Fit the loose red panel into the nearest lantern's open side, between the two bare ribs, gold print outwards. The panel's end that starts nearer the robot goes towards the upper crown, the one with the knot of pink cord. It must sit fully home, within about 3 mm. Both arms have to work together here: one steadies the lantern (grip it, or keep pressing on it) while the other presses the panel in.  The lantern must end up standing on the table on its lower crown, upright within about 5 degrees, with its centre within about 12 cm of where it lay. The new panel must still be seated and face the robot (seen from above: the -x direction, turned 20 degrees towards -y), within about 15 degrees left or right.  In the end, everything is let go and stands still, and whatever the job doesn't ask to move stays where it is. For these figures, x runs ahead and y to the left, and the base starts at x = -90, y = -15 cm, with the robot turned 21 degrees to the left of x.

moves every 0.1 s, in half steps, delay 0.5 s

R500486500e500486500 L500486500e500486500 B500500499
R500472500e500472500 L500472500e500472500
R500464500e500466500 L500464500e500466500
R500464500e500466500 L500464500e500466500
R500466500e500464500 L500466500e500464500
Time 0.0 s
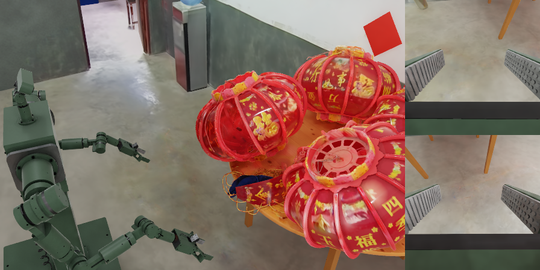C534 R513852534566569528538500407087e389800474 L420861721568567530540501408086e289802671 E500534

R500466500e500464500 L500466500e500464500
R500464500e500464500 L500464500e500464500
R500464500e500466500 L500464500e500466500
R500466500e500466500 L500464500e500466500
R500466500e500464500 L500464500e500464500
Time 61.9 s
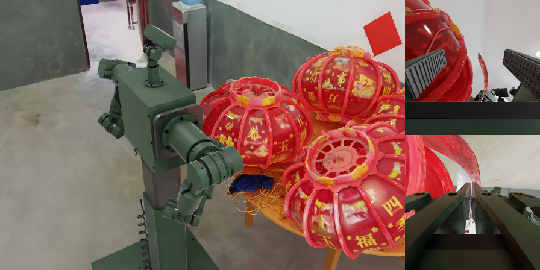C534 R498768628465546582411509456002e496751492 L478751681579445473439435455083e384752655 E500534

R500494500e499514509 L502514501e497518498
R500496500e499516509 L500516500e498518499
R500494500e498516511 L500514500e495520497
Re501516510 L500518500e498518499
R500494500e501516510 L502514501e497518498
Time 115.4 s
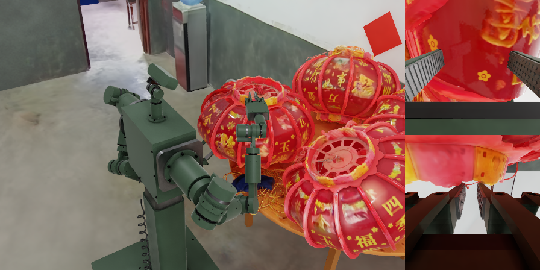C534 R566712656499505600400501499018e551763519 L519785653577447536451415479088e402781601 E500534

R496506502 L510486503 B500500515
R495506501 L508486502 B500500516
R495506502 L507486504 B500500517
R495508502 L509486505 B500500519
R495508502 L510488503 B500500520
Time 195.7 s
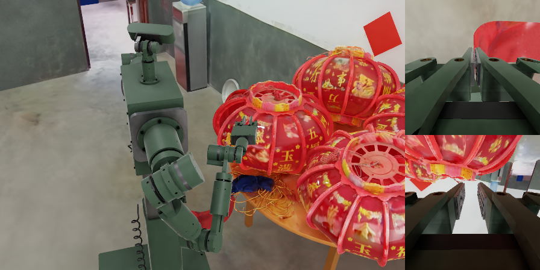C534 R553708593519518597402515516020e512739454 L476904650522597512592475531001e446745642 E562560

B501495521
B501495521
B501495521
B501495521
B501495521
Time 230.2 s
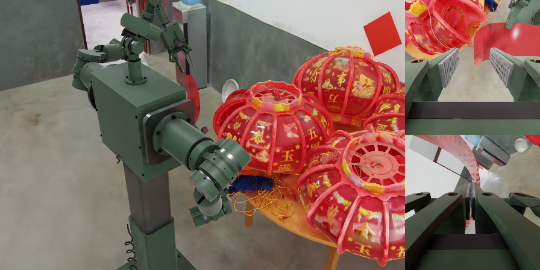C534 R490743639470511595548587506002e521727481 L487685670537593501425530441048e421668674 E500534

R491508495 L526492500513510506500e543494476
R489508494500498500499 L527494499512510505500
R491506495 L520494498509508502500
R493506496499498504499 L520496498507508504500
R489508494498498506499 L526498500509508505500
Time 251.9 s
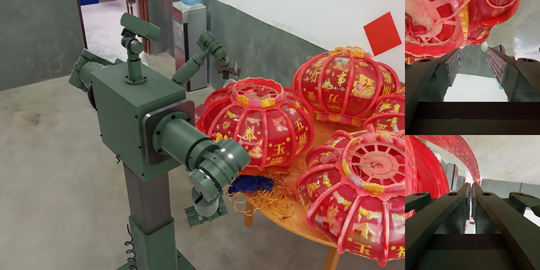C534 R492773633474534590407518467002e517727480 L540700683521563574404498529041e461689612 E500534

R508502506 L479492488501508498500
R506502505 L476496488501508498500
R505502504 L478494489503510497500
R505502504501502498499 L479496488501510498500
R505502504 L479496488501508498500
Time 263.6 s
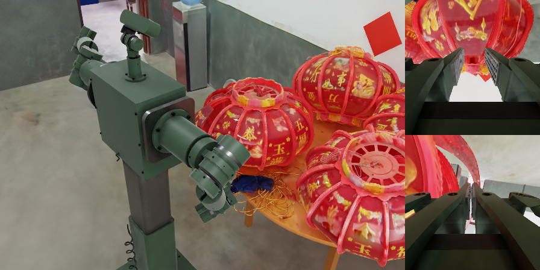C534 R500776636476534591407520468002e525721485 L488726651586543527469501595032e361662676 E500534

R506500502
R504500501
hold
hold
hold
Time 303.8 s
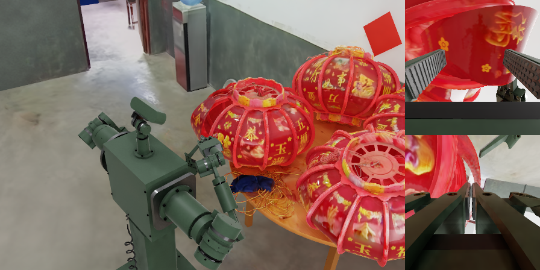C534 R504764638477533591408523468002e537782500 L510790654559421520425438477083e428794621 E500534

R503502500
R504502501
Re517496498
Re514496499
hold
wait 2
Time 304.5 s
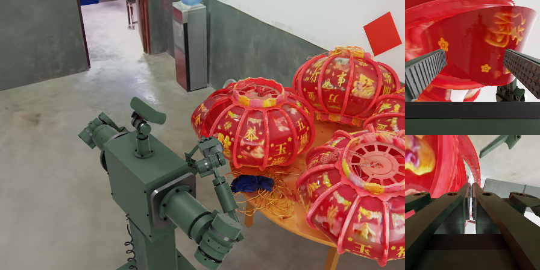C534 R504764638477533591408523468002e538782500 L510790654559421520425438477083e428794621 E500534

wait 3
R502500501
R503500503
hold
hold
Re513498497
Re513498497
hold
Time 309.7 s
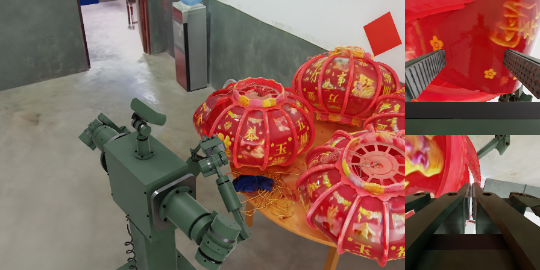C534 R507764639477533591408523468002e542781500 L517784656557420520424440475083e432792622 E500534

L504496501
L502498501
hold
hold
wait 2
L502500501
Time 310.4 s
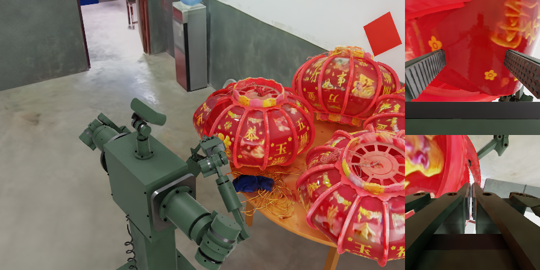C534 R507764639477533591408523468002e542781500 L518783656556420519424441475083e433791622 E500534

hold
L500498500
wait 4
L502500501
L503500500499500504500
R498502499500500500514
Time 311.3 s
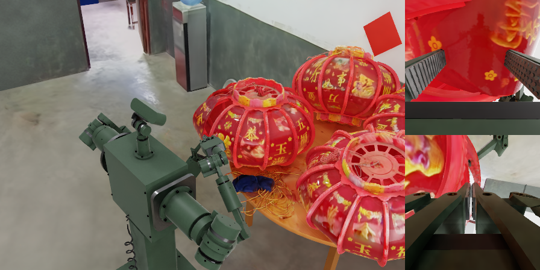C534 R507764639477533591408523468002e542781500 L518783656556420520424441475084e433791622 E500534

R497500497500500500505
R496504499500500500507
R496504499
R496502499
R496504499
R497504500
Re508498496
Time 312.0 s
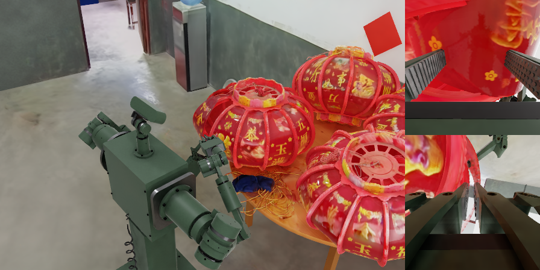C534 R507764639477533591408523468007e542780500 L518783656557420520424440475084e432790622 E500534

Re508498496
hold
hold
hold
hold
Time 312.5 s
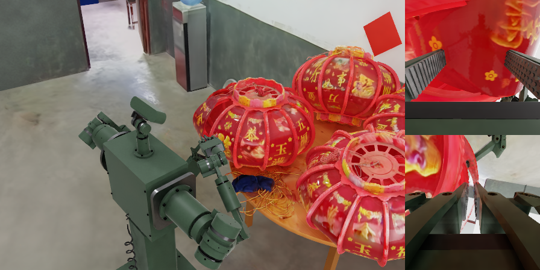C534 R506764639477533591408523468009e542780500 L518783656557421520425439475084e432790622 E500534

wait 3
R500498500500500500505
R498498499500500500505
R501496493
R504494485
R504494483
R504494483
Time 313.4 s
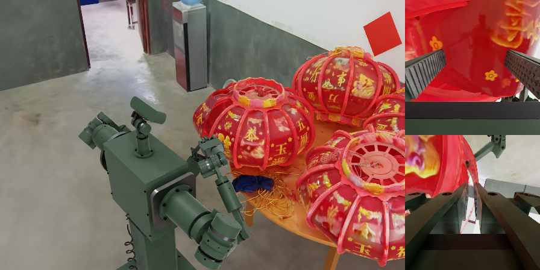C534 R506765638477533591408523468011e543780499 L518783656557421520425439475084e432790622 E500534

R506494484
R504494485
R502496491
R499496492
R500494487
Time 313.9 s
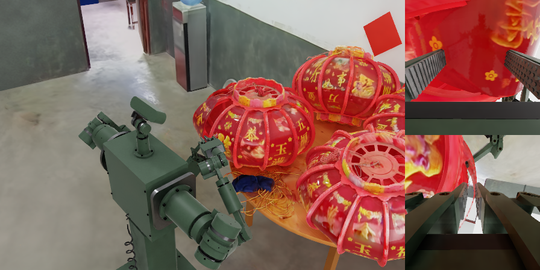C534 R507764635477533591408523468012e543781498 L518783656557421520425439475084e432790622 E500534

R500494487
R501496493
R501498493
R499498492
R498498490
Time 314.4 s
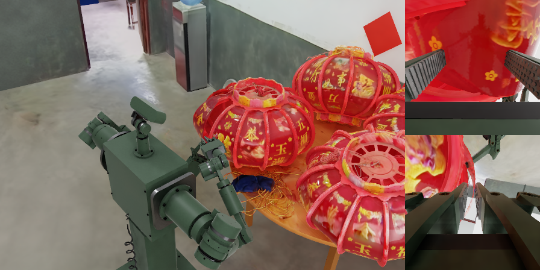C534 R507763632477533591408523468012e544782497 L518783656557421520425439475084e432790622 E500534

R498496490
R498496493
R499498494
R499498494
R499498494
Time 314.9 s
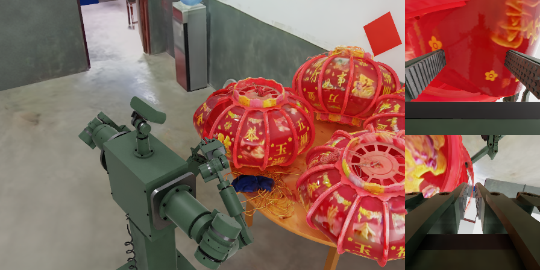C534 R507762629477533591408523468012e545783496 L518783656557421520425439475084e432790622 E500534

R499498494
R499498494
R500498497
R500498497
R499498494
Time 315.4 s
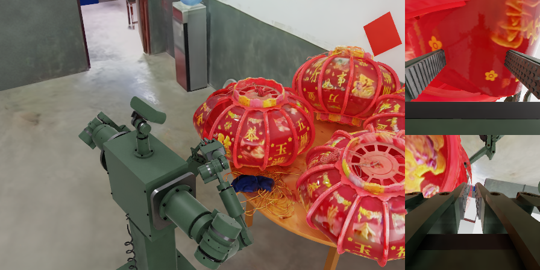C534 R507761627477533591408523468012e545783495 L518783656557421520425439475084e432790622 E500534

R499498494
R498498496
R498498496
R499498494
R499498494
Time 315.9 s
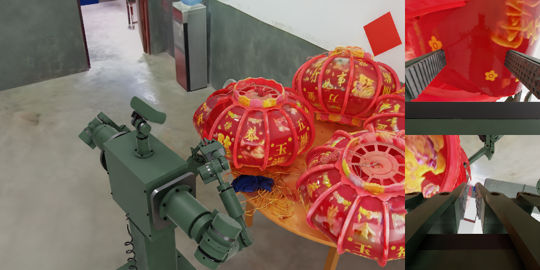C534 R506761626477533591408523468012e545784494 L518783656557421520425439475084e432790622 E500534

hold
hold
hold
hold
hold
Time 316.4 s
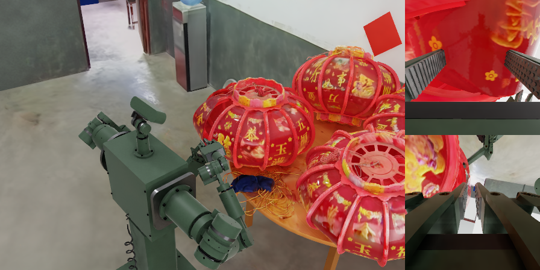C534 R506761625477533591408523468012e545784494 L518783656557421520425439475084e432790622 E500534

L500498500499500502500
L502498501499500504500
L502498501498500506500
L500500500498500506500
L502502501498500506500
R500504500 L502502501496500507500
R501506498 L503500500498500506500
R500506500 L503500500498500506500
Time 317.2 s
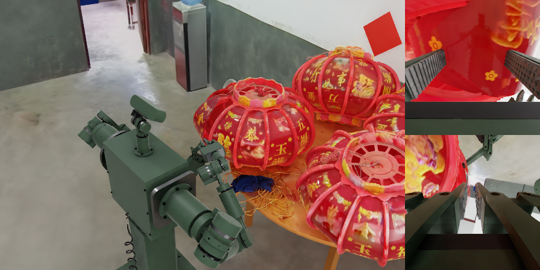C534 R506760625477533591408523468012e544783492 L518783656560422521426437475084e432788622 E500534

R500508500 L502502501498500506500e491482505
R498508499e494490476 L503504497498500506500e464482553
R500506500e494488479 L500496510e452488567
L494494511e470490540
R500504500 Le469498537
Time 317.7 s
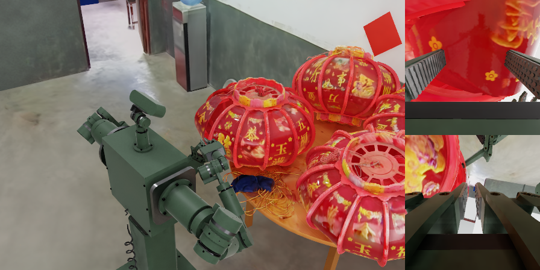C534 R506760625477533591408523468012e544780491 L519783657563426522429433477084e431785620 E500534

R498506499 Le469498537
R500506500 Le471498535
Le471498535
Le472498537
Le472498537
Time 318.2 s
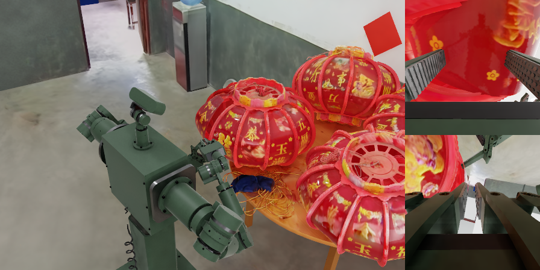C534 R506760625477533591408523468012e544779489 L519783657565427522431432477084e433783616 E500534

Le472498537
Le472498537
Le472498537
L500500500500500503500
L503500500499500504500
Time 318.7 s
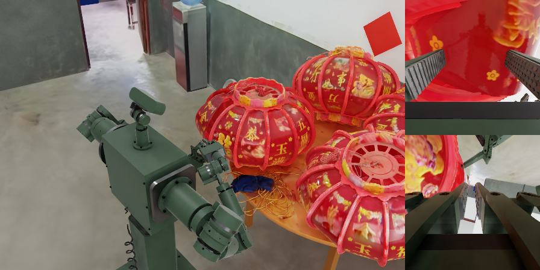C534 R506761625477533591408523468012e543780489 L519783657565427522431431477084e434782616 E500534

L504496498498500506500
L502498501498500506500
L503498500498500506500
L501498498498500506500
L501498498498500506500
L500498500498500506500
L501496498499500507500
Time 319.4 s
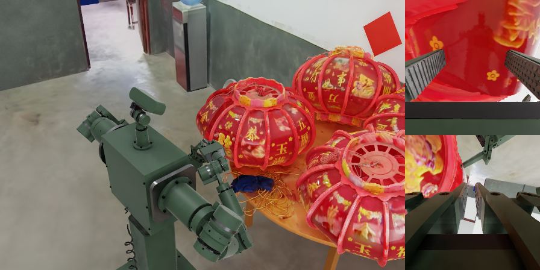C534 R506761625477533591408523468012e543780489 L519783657568430523434428478084e439779612 E500534

L500496497499500507500
L500498497
hold
L497498497
L497496497
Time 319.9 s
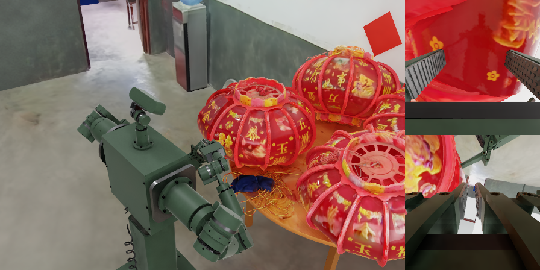C534 R506761625477533591408523468012e543780489 L520784657571434525437425479084e443776609 E500534

hold
hold
hold
hold
L500498500499500502500
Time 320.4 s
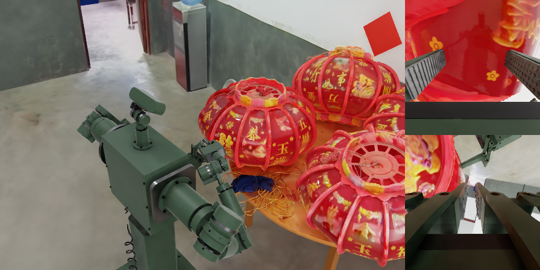C534 R506761625477533591408523468012e543780489 L520784657572435525439424479084e445774607 E500534

L502500501498500506500
L503498500498500506500
L503498500498500506500
L504498501498500506500
L504498501498500506500
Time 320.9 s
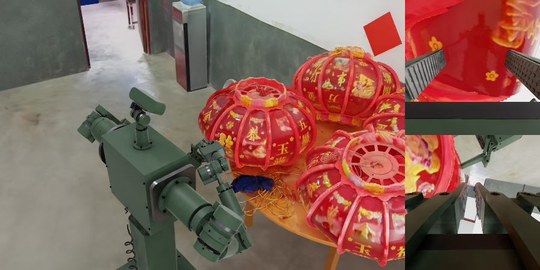C534 R506761625477533591408523468012e543780489 L520783657572436525439423480084e446773606 E500534

hold
hold
hold
hold
L498500499
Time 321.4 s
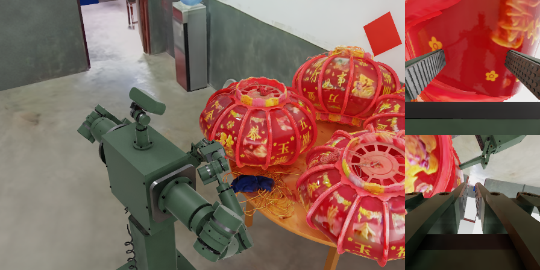C534 R506761625477533591408523468012e543780489 L521783657576440526443420481084e449770604 E500534

L500502497499500504500
L500502497
L500500497499500504500
L498500496498500506500
L498500496
hold
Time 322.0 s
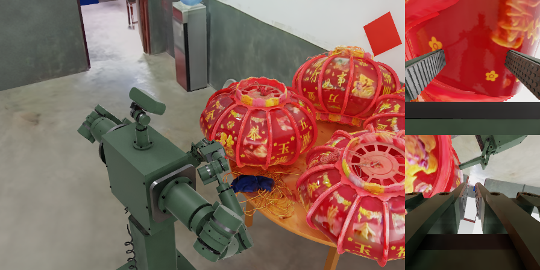C534 R506761625477533591408523468012e543780489 L521784657577442527445419482084e450769603 E500534

hold
hold
hold
R500488497
R502478494502502501500
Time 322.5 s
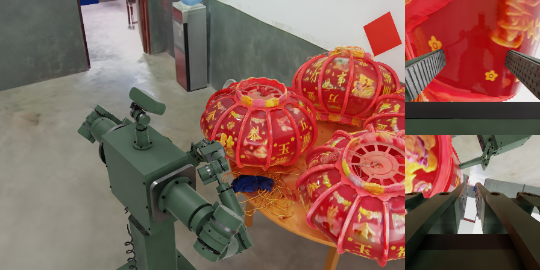C534 R506761625477533591408523468012e543780489 L520784656578444527447417483084e451767601 E500534

R504474493503502503500
R504474493502502504500
R505472494500504503500
R503480497
R503478497502502501500
R507474498503504503500
R508472499 Le505492509
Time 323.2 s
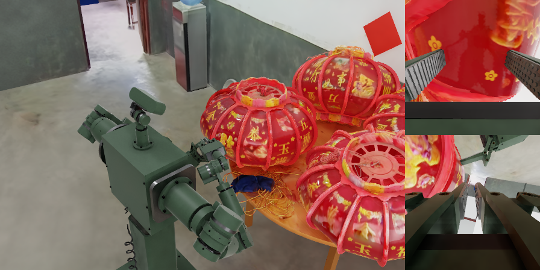C534 R507756623478532592407522470012e543779490 L520784656578444527447417482084e451767601 E500534

R507472498500502503500 Le507492511
R507472498502504504500 L500496503
R508472499503504503496
R512474502
R512474505500502503500
